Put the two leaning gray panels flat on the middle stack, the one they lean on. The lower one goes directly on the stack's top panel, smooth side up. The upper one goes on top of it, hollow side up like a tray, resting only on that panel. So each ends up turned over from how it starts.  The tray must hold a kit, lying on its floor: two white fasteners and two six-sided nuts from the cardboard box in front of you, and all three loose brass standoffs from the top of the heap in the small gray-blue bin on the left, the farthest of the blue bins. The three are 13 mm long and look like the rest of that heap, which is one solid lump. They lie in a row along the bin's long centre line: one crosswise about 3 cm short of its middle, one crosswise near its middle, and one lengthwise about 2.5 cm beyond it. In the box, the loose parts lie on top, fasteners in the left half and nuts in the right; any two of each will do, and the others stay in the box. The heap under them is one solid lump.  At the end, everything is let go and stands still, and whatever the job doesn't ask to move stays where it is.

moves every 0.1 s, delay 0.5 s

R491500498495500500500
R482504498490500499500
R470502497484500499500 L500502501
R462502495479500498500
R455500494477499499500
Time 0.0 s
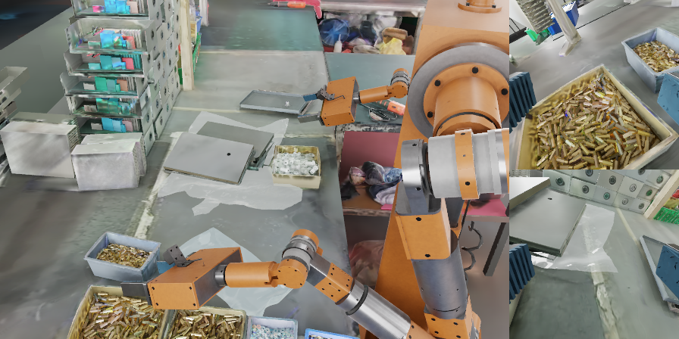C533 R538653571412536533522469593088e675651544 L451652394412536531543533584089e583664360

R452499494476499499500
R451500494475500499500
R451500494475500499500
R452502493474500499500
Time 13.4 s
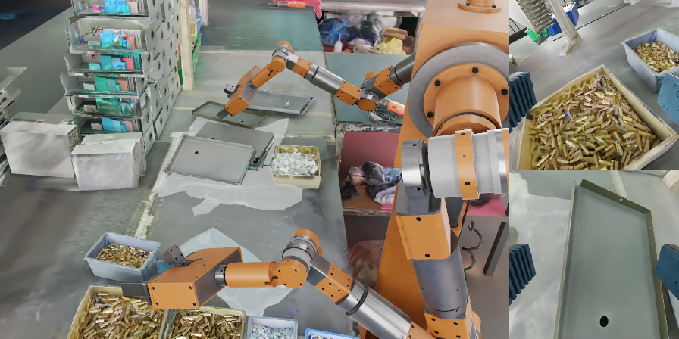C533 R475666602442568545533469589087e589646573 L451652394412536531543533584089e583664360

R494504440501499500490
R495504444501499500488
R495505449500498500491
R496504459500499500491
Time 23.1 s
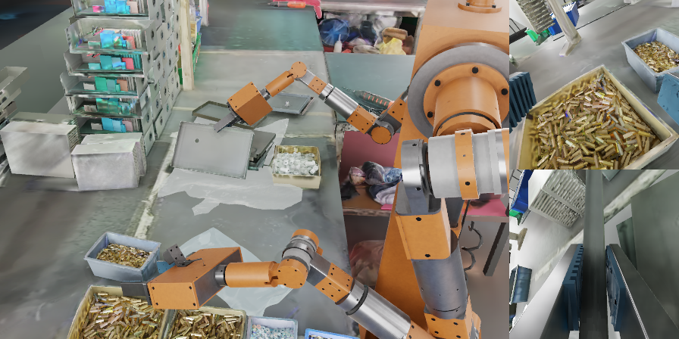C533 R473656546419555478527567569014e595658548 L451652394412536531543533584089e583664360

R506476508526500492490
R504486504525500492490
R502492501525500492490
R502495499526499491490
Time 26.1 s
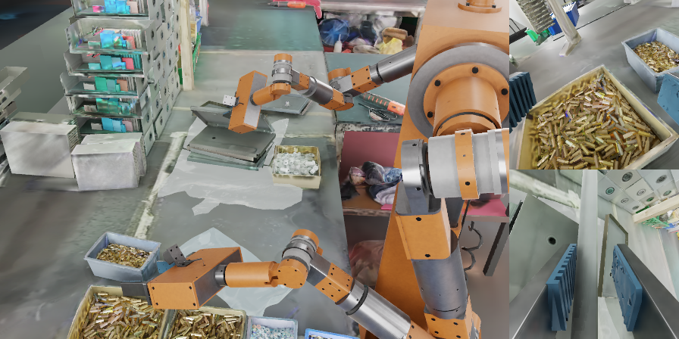C533 R480649556450555567521433571032e567640558 L451652394412536531543533584089e583664360

R501514500493501503523
R503516501493501502515
R502516501493501502513
R502517501493501502506
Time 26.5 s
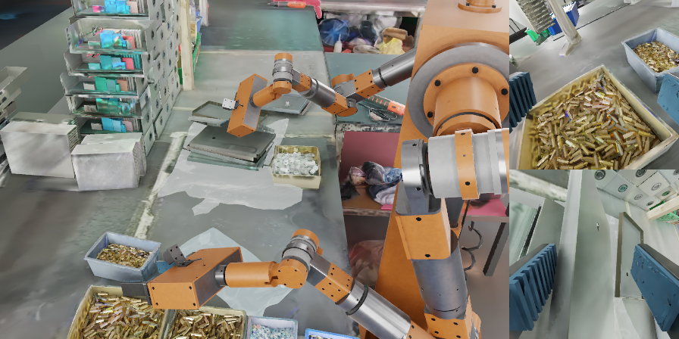C533 R480654554448561560523443578063e571643557 L451652394412536531543533584089e583664360

R501516500494501502500
R501515500495500501500
R500508497497500501500
R499501495
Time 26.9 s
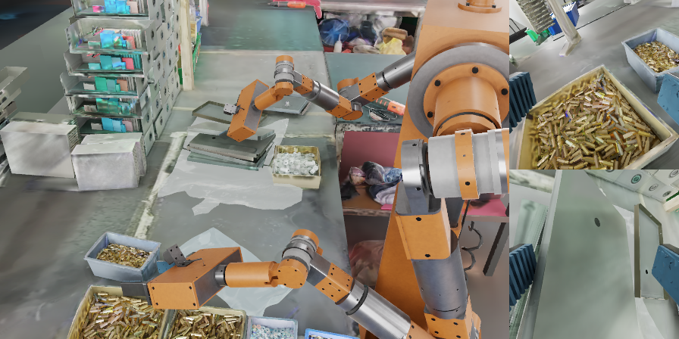C533 R480659553446564554525451583085e575646557 L451652394412536531543533584089e583664360

R498495493
R497491493
R497484494
R497478495
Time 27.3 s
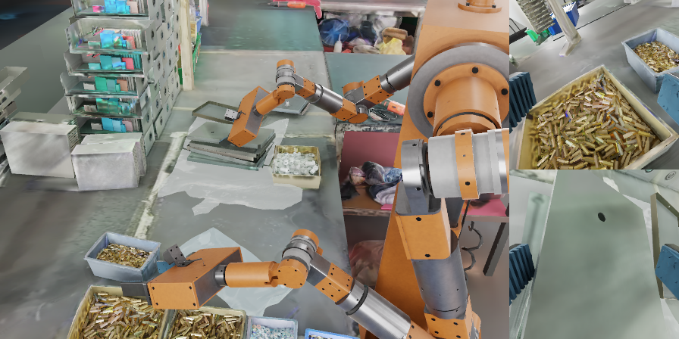C533 R480665553445567550527457586087e578648557 L451652394412536531543533584089e583664360

R498486497
R499496499
hold
hold
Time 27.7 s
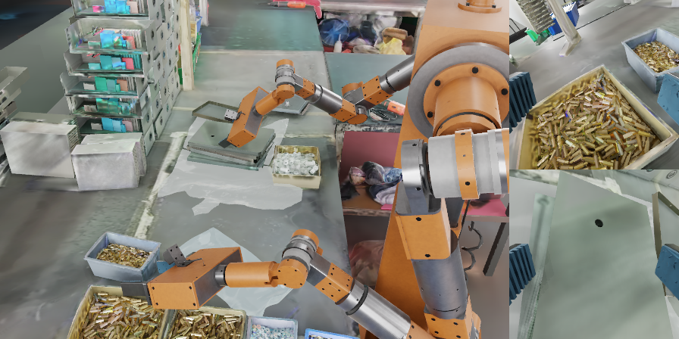C533 R480662551445567550527457586087e576647556 L451652394412536531543533584089e583664360

hold
R499494508
R498487516
R497487531495501501492
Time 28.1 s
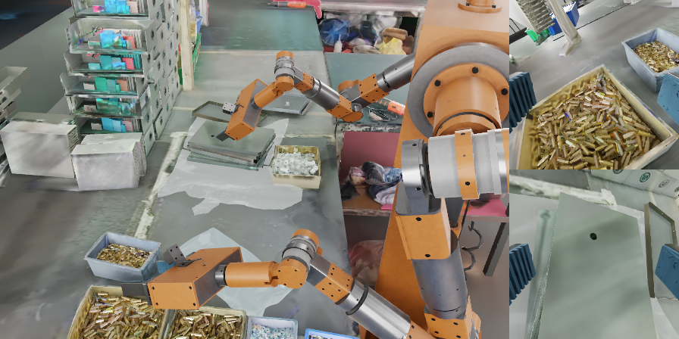C533 R479657550445566550527457586087e574645556 L451652394412536531543533584089e583664360

R496490541490502503492
R497498553484504504478
R496504557478503505481
R496506562477504505473
R497506562478505505480
R496510554481504504477e514497517
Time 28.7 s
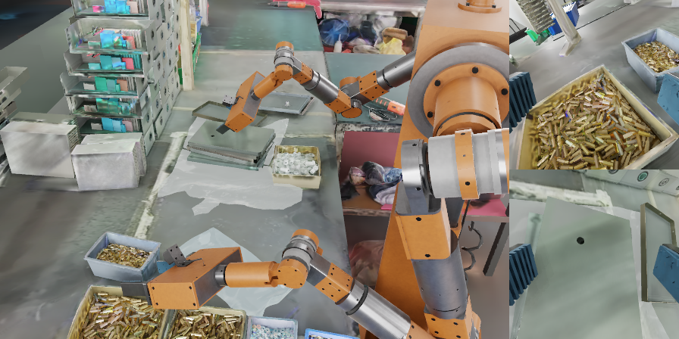C533 R477653563443570543529468590077e577644564 L451652394412536531543533584089e583664360

R496514549484503503484e509497512
R495519533491502502487
R495523522497501500493
R496518513499500500495
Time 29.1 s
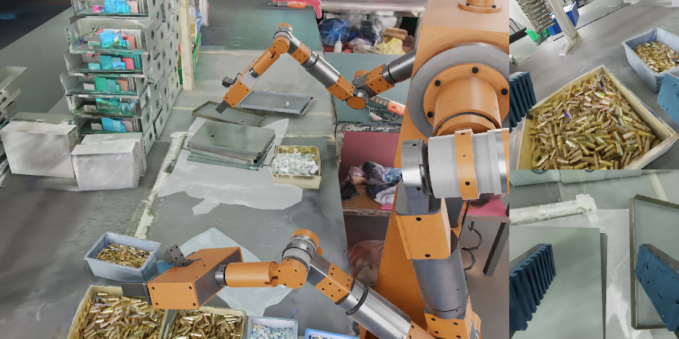C533 R474654584439576523533498594049e582643573 L451652394412536531543533584089e583664360

R498513508
R499507504
R500503501
hold
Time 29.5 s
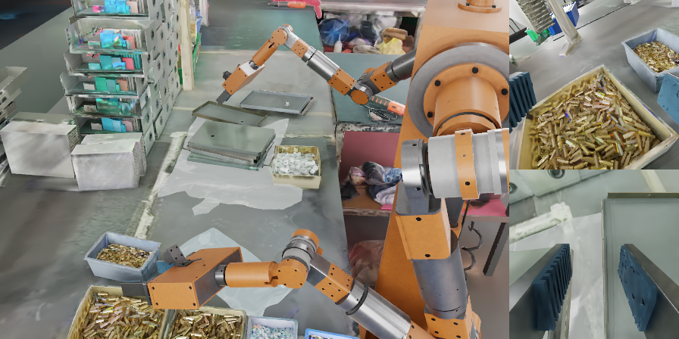C533 R472662600437577513536513592031e586642578 L451652394412536531543533584089e583664360

hold
R500509499498499494500
R499517499496498489500
R498518499495498488493
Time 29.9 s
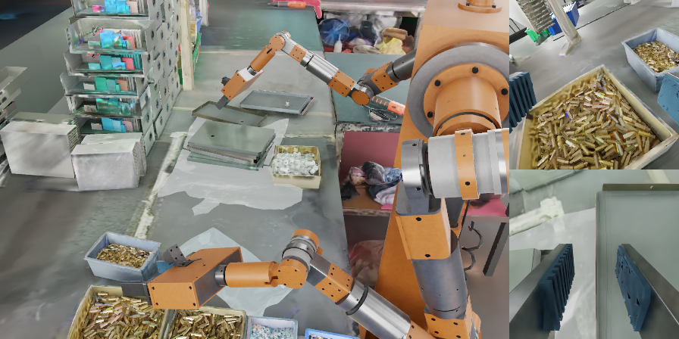C533 R471665601437577513536513592029e585641578 L451652394412536531543533584089e583664360

R498518499495499488493
R498514499497499492493
R498509499498499496495
R499509499499500498492
R499509499500500500494
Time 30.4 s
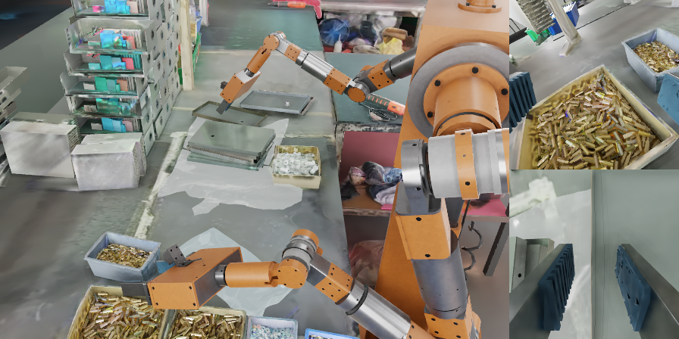C533 R472671602448585508536513592026e581639578 L451652394412536531543533584089e583664360

R499505499500500500482
R500502500500500500484
R500500500500500500493
hold
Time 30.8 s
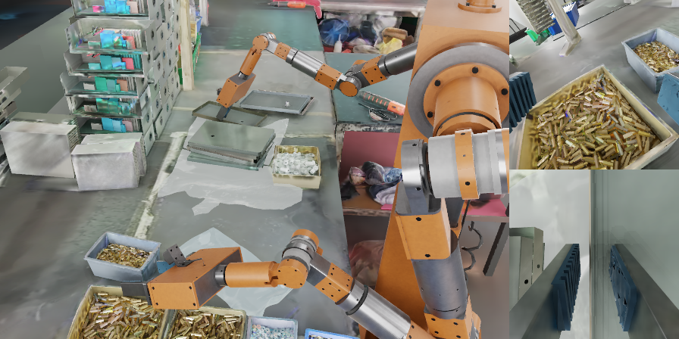C533 R471676601455589504536513592018e576635578 L451652394412536531543533584089e583664360

hold
hold
hold
hold
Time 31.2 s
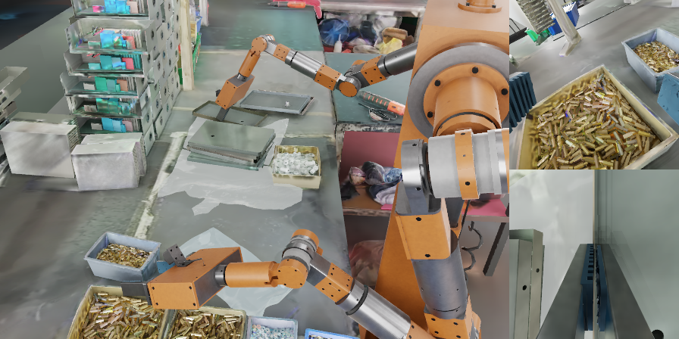C533 R470677601455589505536513592002e576635578 L451652394412536531543533584089e583664360

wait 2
R501489499
R503478498
R504464496
R505454494
R504465472502499499499
R503479451504498497499
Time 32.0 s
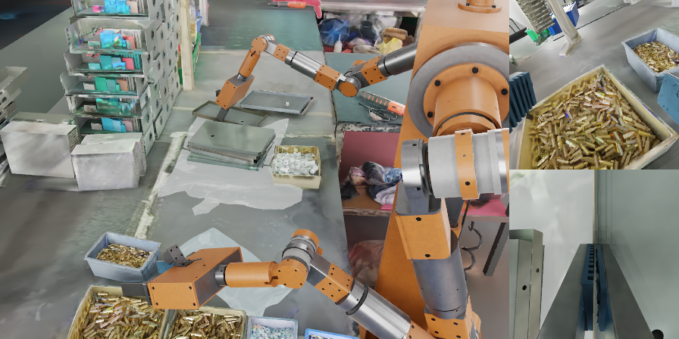C533 R471676600456589504536513592002e576634579 L451652394412536531543533584089e583664360

R502491439504497496499
R502497438504498496499
R502498437504498496499e484508464
R502498437504497496499e483506461
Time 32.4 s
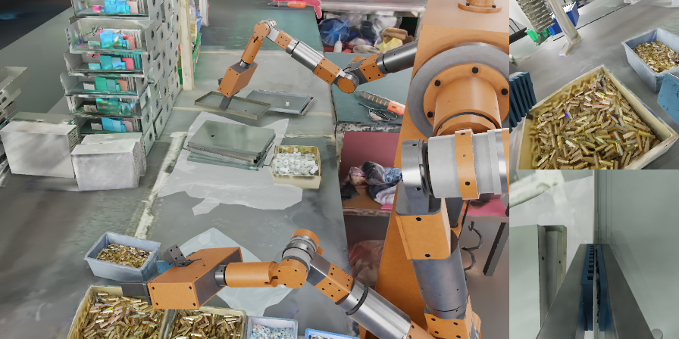C533 R474661596457590506537512592002e573633578 L451652394412536531543533584089e583664360

R501499441503497496499
R501499448503498497499
R501505460503498498499
R502512470502498498499
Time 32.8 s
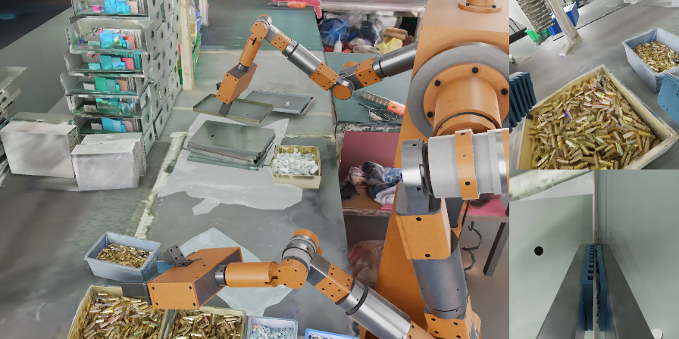C533 R476660567464593511535503594002e567635566 L451652394412536531543533584089e583664360

R502518484
R501522495
R501517500
R501511500
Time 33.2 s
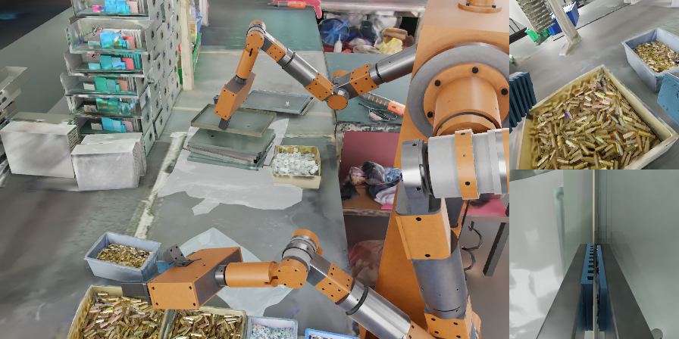C533 R477660548467594513532498595002e563637556 L451652394412536531543533584089e583664360

R501509501
R501507501
R501504500500500500519
R500501500500500500519
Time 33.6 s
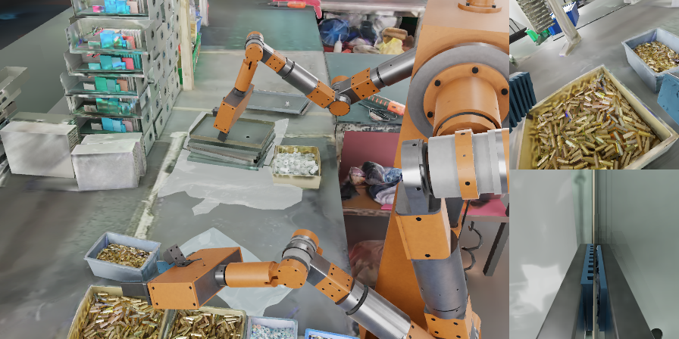C533 R477668544468594514532497595002e564639552 L451652394412536531543533584089e583664360

R500500501500500500513
hold
hold
hold
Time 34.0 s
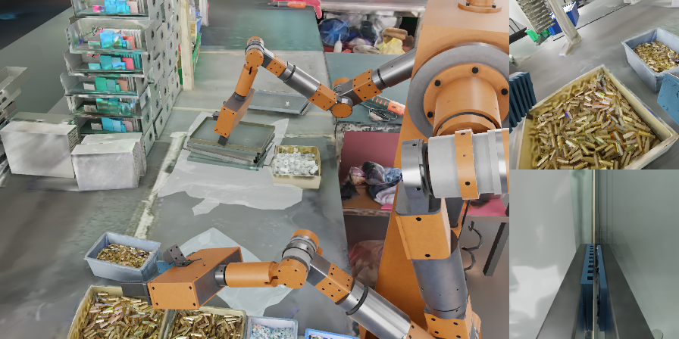C533 R477669545467593514531497595007e565640552 L451652394412536531543533584089e583664360

hold
R500496500500500500506
R500492500500500500506
R499485499500500500511
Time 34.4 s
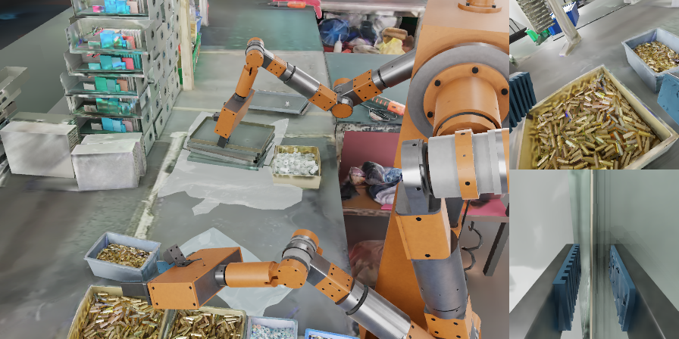C533 R477669545467593514531497595020e565640552 L451652394412536531543533584089e583664360

R498478499500500500508
R498485500
R499496500e498500495
R500500499e500502494
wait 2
